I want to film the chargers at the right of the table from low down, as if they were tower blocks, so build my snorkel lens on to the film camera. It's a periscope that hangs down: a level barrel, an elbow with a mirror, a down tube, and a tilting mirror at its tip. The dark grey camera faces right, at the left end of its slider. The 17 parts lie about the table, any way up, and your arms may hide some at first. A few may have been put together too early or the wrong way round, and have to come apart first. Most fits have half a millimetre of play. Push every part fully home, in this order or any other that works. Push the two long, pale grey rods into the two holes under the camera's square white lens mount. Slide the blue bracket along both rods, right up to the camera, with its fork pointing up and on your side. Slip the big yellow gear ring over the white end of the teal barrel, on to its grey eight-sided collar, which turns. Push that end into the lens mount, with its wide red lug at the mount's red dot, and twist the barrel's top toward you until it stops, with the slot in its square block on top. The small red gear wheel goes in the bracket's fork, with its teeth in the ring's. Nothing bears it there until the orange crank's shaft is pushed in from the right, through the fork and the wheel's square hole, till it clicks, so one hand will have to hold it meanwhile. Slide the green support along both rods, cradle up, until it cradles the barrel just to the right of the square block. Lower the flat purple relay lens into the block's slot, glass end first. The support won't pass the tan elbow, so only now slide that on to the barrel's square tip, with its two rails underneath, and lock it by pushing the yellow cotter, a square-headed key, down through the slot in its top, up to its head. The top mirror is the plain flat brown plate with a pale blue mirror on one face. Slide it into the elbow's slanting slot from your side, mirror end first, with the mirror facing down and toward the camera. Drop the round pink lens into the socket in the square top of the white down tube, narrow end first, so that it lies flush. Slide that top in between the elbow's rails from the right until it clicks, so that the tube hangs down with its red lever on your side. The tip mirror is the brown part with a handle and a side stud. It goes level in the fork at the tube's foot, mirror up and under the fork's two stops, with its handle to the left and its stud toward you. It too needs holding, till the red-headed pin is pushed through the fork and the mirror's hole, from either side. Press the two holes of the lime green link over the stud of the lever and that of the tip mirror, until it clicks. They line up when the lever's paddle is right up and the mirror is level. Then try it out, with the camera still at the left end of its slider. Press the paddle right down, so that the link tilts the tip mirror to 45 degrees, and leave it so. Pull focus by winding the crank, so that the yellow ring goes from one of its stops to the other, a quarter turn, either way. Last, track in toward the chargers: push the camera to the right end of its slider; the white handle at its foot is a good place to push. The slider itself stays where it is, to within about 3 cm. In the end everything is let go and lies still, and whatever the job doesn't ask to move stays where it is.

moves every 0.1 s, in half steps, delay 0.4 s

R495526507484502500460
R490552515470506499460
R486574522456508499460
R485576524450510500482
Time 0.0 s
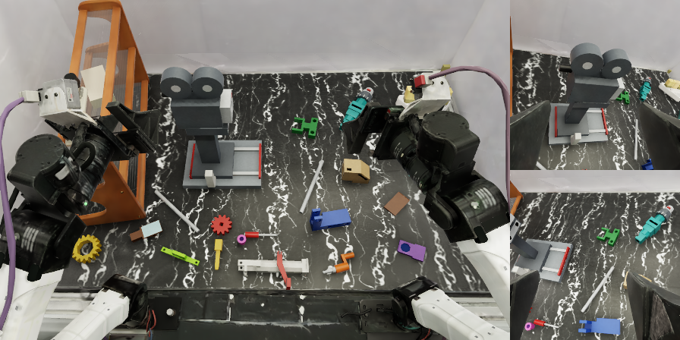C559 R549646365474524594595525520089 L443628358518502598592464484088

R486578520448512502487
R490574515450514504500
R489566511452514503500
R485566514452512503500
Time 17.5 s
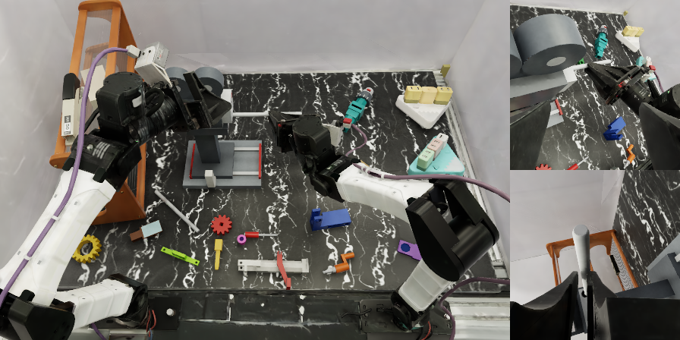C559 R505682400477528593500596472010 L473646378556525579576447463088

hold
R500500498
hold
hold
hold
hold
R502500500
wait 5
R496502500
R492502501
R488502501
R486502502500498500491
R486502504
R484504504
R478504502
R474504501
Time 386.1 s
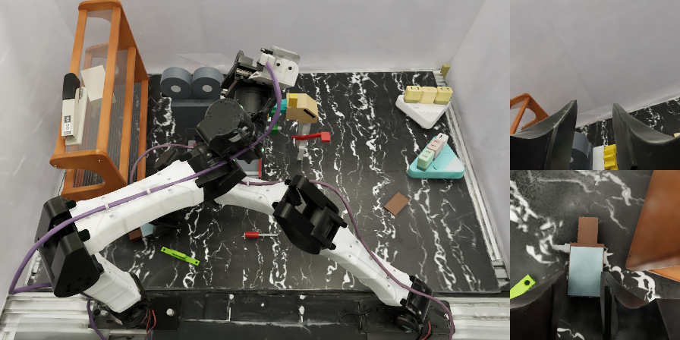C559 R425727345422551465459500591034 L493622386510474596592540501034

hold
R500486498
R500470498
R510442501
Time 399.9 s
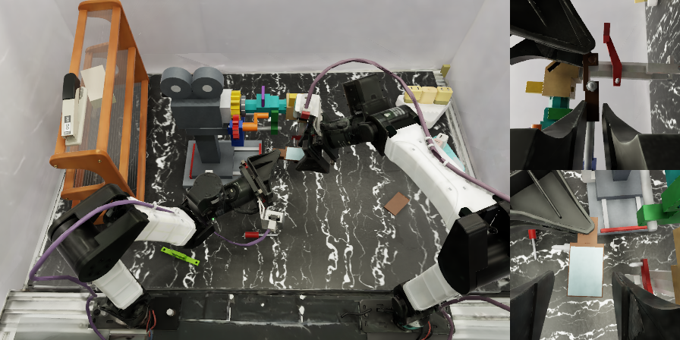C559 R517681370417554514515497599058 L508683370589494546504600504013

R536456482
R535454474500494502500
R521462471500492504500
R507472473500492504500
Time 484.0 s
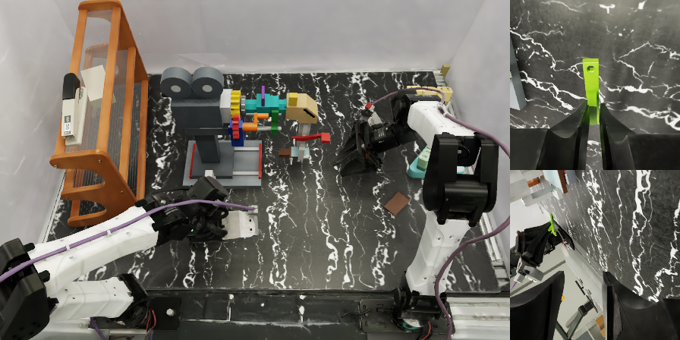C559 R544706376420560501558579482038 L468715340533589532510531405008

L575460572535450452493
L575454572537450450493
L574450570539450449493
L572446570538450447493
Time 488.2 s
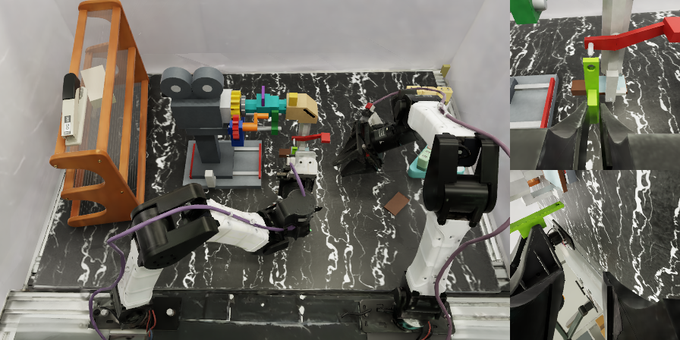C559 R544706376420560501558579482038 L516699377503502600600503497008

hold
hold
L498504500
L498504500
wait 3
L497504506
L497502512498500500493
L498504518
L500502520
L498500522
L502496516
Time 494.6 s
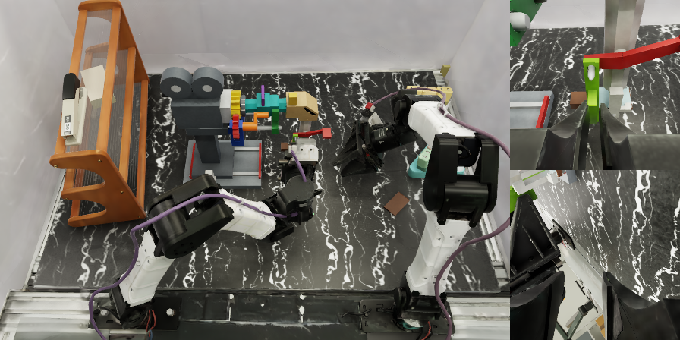C559 R544706376420560501558579482038 L518700388500497600600501500008

L484490516
L484490516
L484490516
L483490514
L483490514
L494496505500500498493
L506500495500502500493
L503500488496504502493
L502500480492506505493
L500500480492506505526
L500500480492506505526
L500500482494506505523
L505496477496506502500
L509494475496508500500
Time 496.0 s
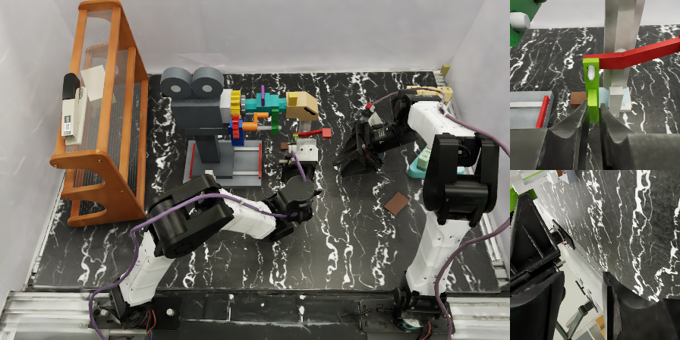C559 R544706376420560501558579482038 L518700388500498600600501500009

L509492475496508500500
L509492477498506498500
L508498481
L510508485
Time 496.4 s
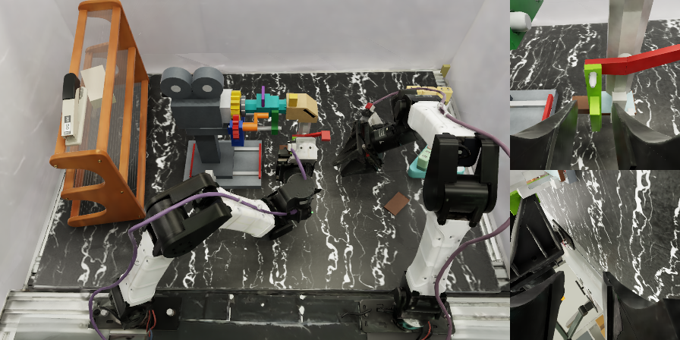C559 R544706376420560501558579482038 L516701388499500600600504501032

L507512475502502502500
L502504468508500497500
L501500474508498497500
L499494476508496495500
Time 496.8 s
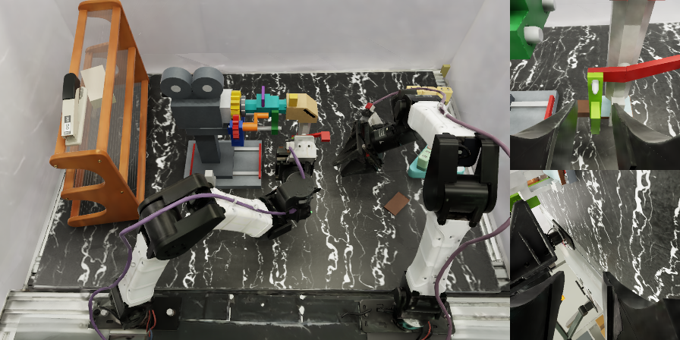C559 R544706376420560501558579482038 L516698387500500600600502500032

L498490482506496497500
L496494482504496500500
L496496480
L498490482
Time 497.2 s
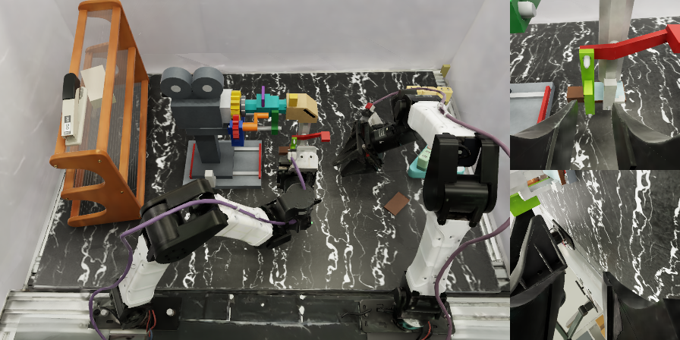C559 R544706376420560501558579482038 L518699382503499600600501497032

L496488482
L496484484
L496482486
L497484492
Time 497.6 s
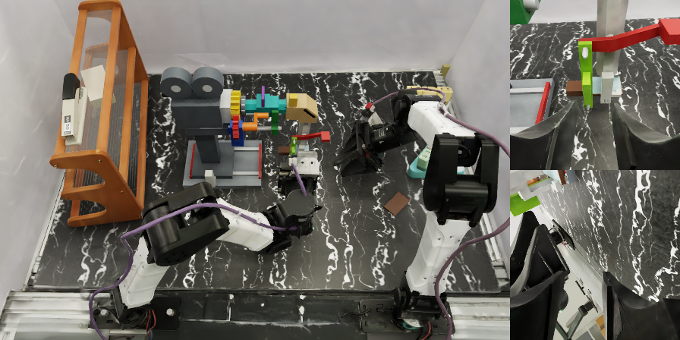C559 R544706376420560501558579482038 L518700379502499600600501498032

L496486496
L494488501
L494488501
L496490500
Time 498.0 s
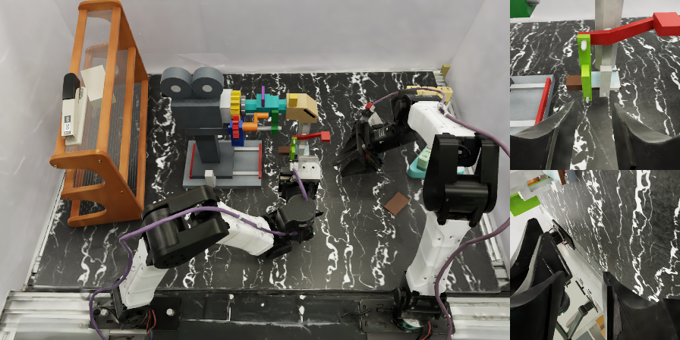C559 R544706376420560501558579482038 L518699376502499600600501498032

L496488500
L498490500
L498492500
L500496500
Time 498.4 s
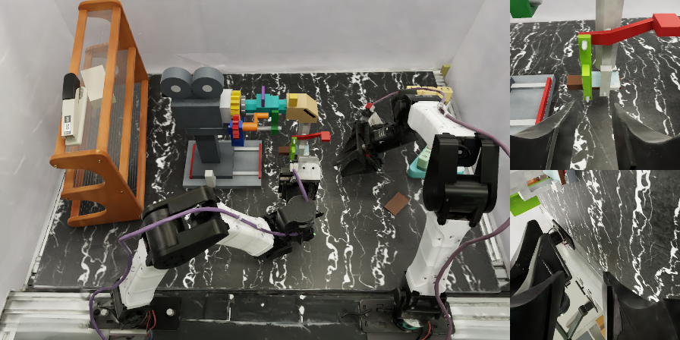C559 R544706376420560501558579482038 L518699376502498600600501498032

L500498500
hold
hold
hold
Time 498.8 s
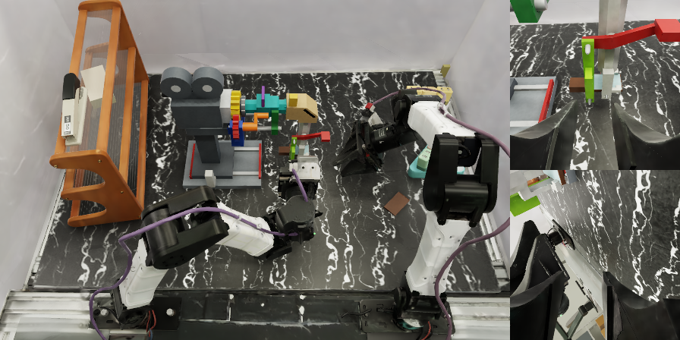C559 R544706376420560501558579482038 L518698376501497600600501499032

R515506494498510486500
R533512486497518474500
R548516480498526462520
R561510485503530451520
R566508493508532447514
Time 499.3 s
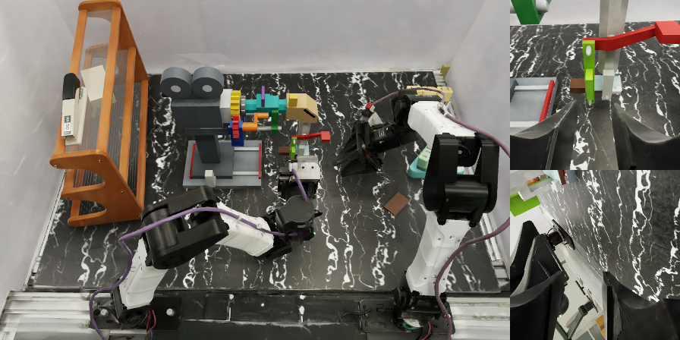C559 R544706376420560501558579482038 L518698376501497600600501499032

R566514495506534445500
R568522494502534445500
R572524494502536443500
R574524494502536443500
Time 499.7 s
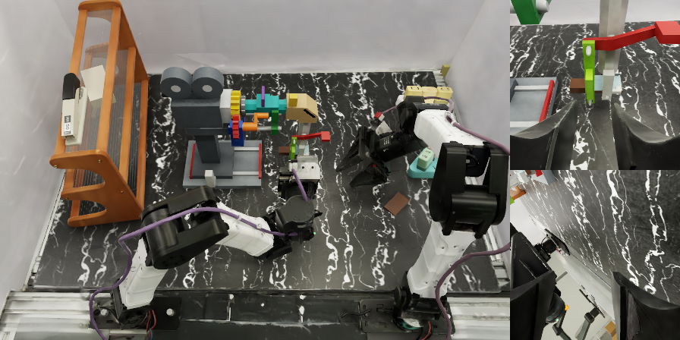C559 R549708371429570506566570472057 L518698376501497600600501499033

R576522491502536443500
R576518493504536443500
R576518495504536443500
R576518493503538441500
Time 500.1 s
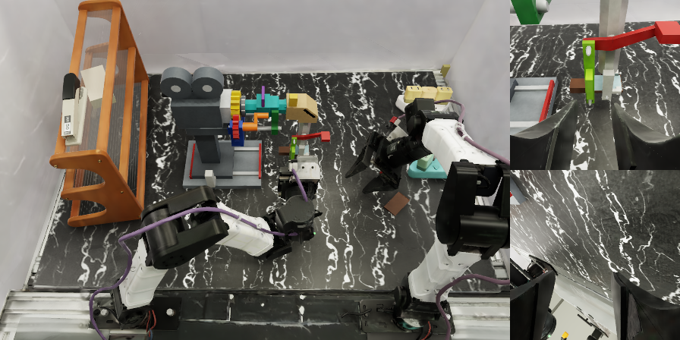C559 R556711367447584513575554461057 L518698376501497600600501499033

R578516493503538441500
R576514495504536443500
R568510498504532449500
R559508501505526455500
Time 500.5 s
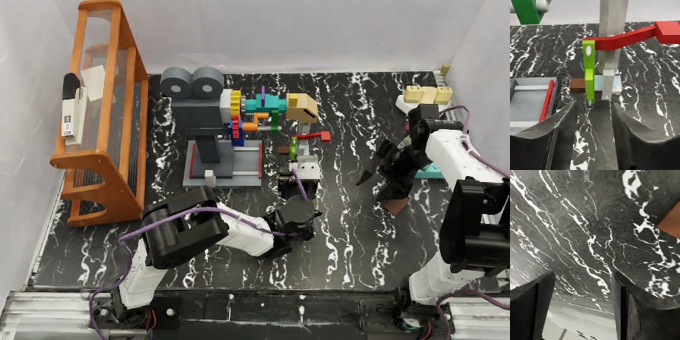C559 R565714363469594517579535449057 L518698376501497600600501499033

R547504505506520465500
R541500505508516467500
R537498508509514471500
R535496506509514471500
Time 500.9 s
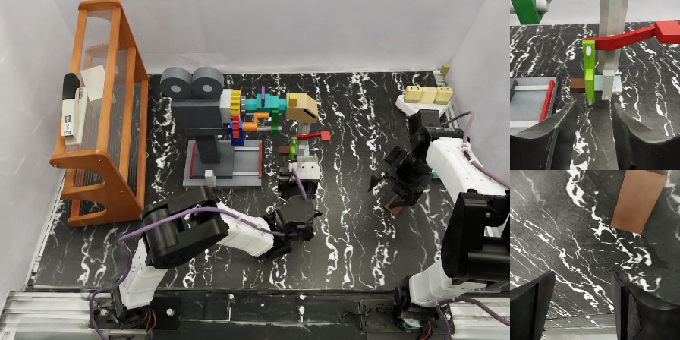C559 R573716360491598517576518437057 L518698376501497600600501499033

R537496508509514471500
R537496506509514471500
R535496506509514471500
R529494509509510475500
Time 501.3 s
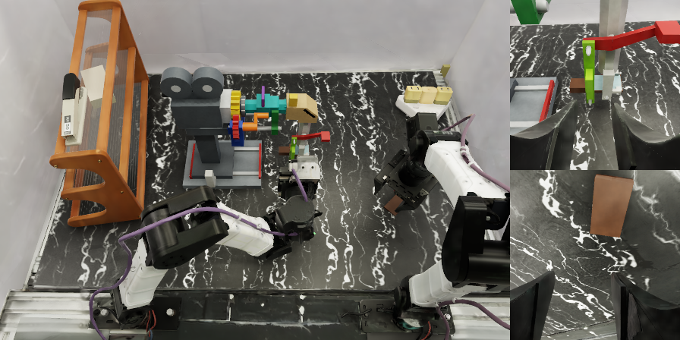C559 R576718358502599516573509432057 L518698376501497600600501499033

R525492511510508479500
R522492514508506483500
R520492514508504485500
R518490514508504485500
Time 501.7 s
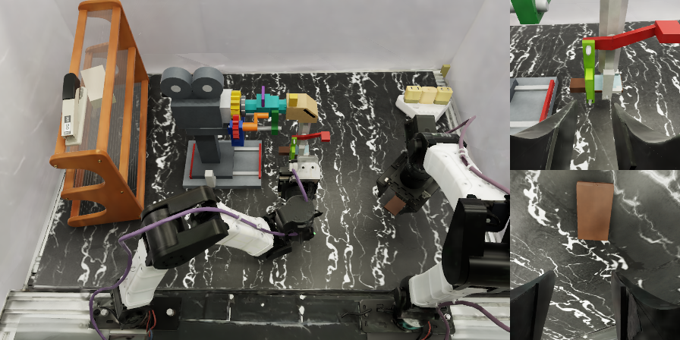C559 R579719357510598515570503428057 L518698376501497600600501499033

R518490514508504485500
R515490512509502487500
R513492511507502491500
R509494507505500493500
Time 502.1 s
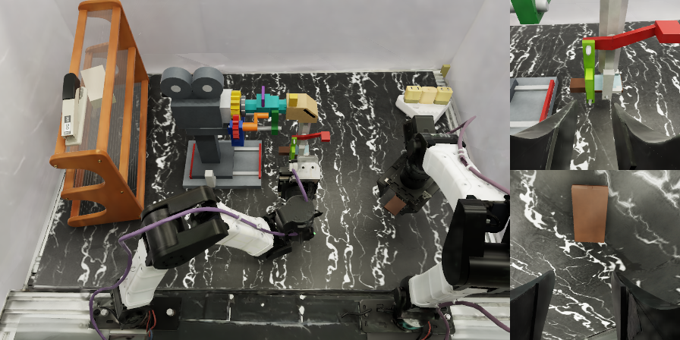C559 R580719357513598515569502427057 L518698376501497600600501499033

R504498504
hold
hold
hold
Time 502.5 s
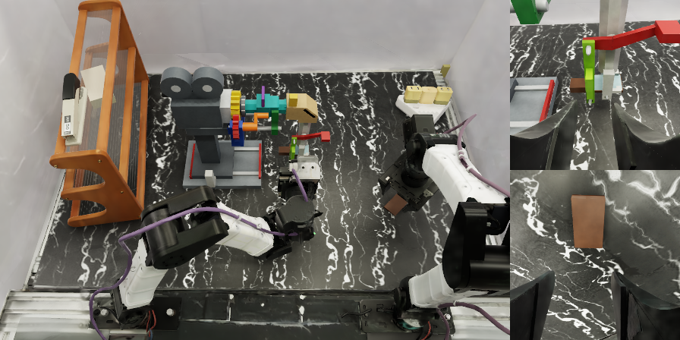C559 R581718358517597517568501427057 L518698376501497600600501499033

hold
hold
hold
hold
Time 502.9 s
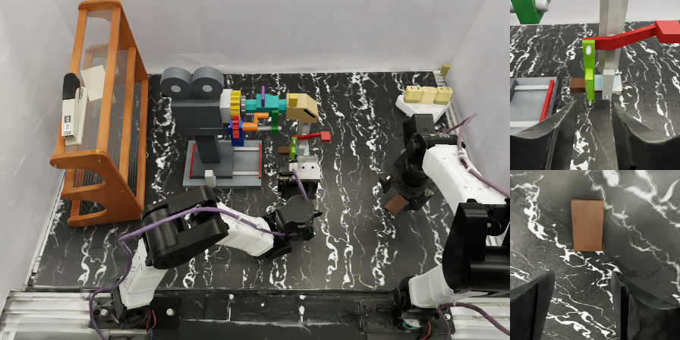C559 R582717359520596518568500427057 L518698376501497600600501499033

hold
R500512500498500500491
R502524502500500500491
R502536502500500500493
R502544502
R504544504
R505542508
R505538506
R505534506
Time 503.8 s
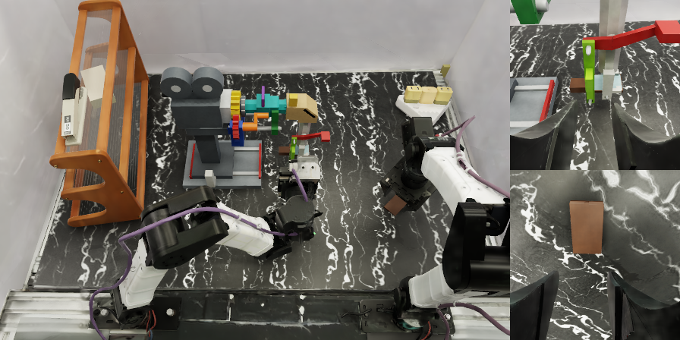C559 R582720359520596519568501427049 L518698376501497600600501499033

R504532504
R504532504496500502500
R504532502
R504530502
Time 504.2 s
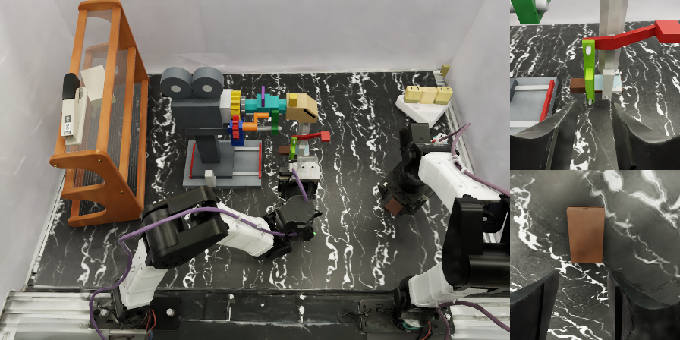C559 R582724359520596520568501427049 L518698376501497600600501499033

R502530500
R502524498
R502520496
R502516496
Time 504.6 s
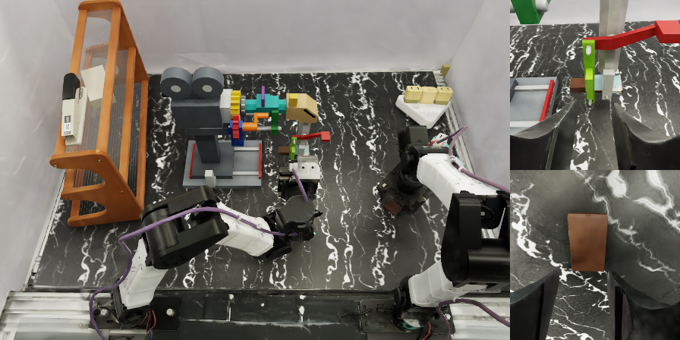C559 R582727360520596520568502427049 L518698376501497600600501499033

R502516496494500503500
R502516496494500501500
R501516494494500501500
R501512494494500503500
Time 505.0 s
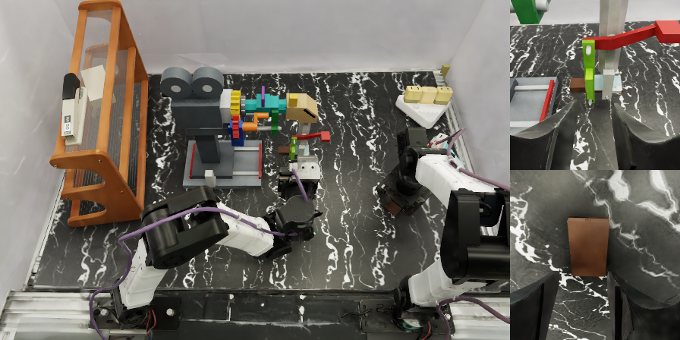C559 R582729360520596521568502427049 L518698376501497600600501499033

R502508496
hold
hold
hold
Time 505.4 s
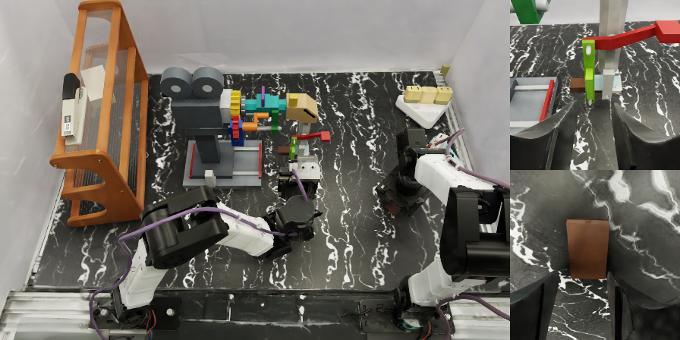C559 R582730360519596519568501427049 L518698376501497600600501499033

hold
hold
R500498500500500500460
R500498500500500500460
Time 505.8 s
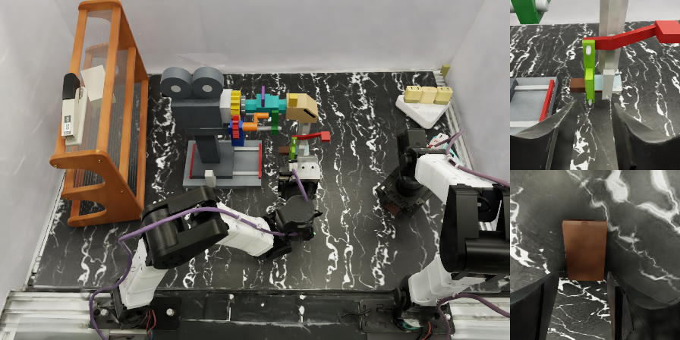C559 R582731359519597518568500427049 L518698376501497600600501499033

R500498500500500498464
R500498500500500498466
R500498500500500500466
R500498500500500500466
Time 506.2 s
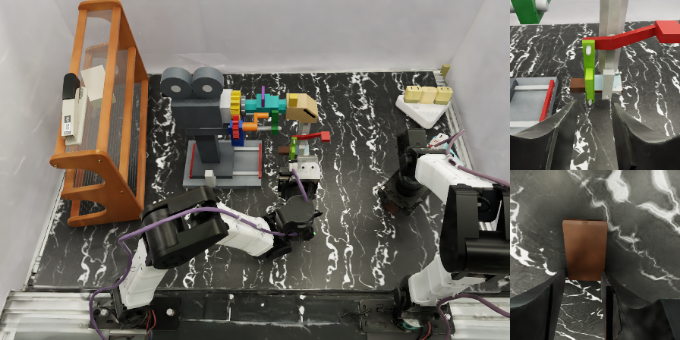C559 R582731359518597518568501427036 L518698376501497600600501499033

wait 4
R500486500
R500472500
R500442500
R500412502
R469396512509488511490
R439392513515476523490
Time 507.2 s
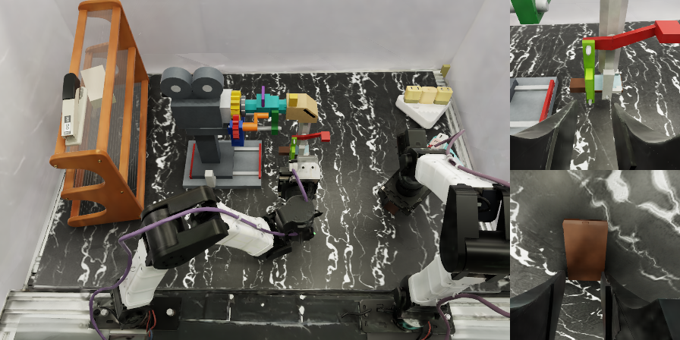C559 R582731359518597517568500427035 L518698376501497600600501499033

R413400510514466533490
R396408510512460539490
R391408512515458541490
R391406512517458542490
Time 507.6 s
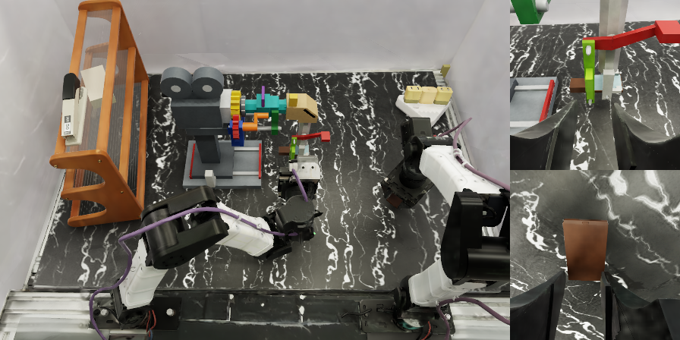C559 R581720361517597519569503428035 L518698376501497600600501499033

R391400512519458542490
R391396512521458544490
R389394513521458544490
R389396513521456544490
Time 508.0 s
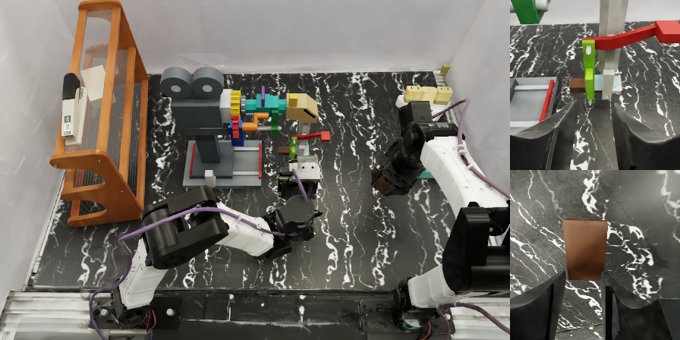C559 R569709364498596526578518440035 L518698376501497600600501499033

R386396511519456544490
R387398513519454546490
R387404513517454546490
R388408511515454547490
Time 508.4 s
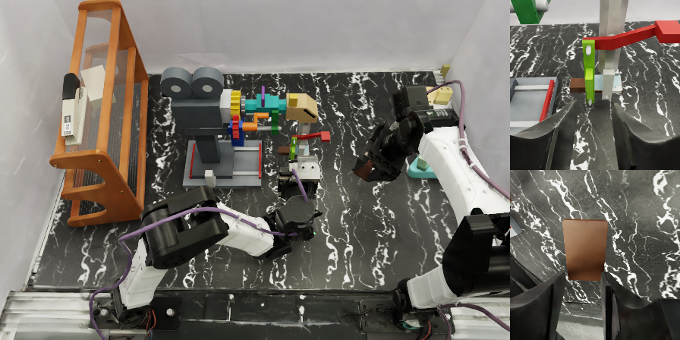C559 R555696368475591532582537457035 L518698376501497600600501499033

R388404509515454545490
R386400509517454546490
R416424503514466537490
R445450496509476525490
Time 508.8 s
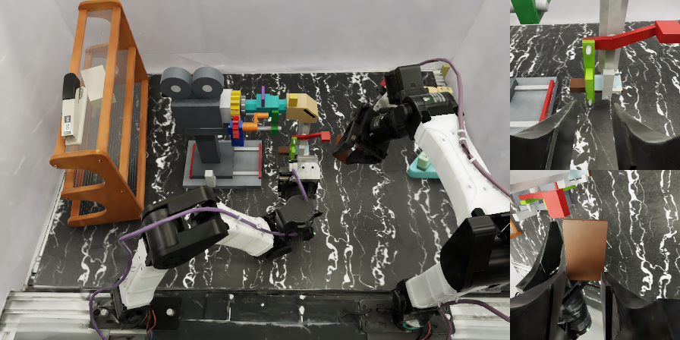C559 R541682371453581534580556477035 L518698376501497600600501499033

R471470495506486517490
R480474498507490511490
R480476500507490511490
R482478502507492509490
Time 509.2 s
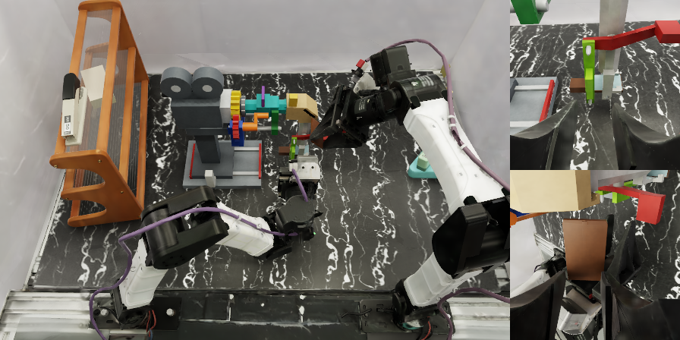C559 R528672373435570528572569493035 L518698376501497600600501499033

R484480502507492509490
R488486503507494505490
R492492503504496504490
R496496502
